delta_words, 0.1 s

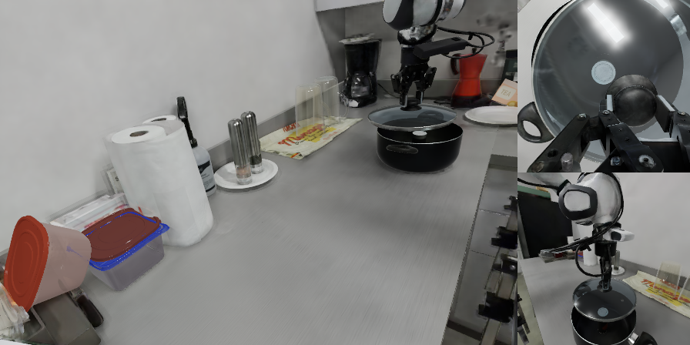R 434 270 912, 2 100 0, -97 1 -23, 47. Camera 469, -6 44 90, 99 13 0

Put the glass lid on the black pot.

R right 29 down 7 away 15 cw 4 tipleft 1 close 40
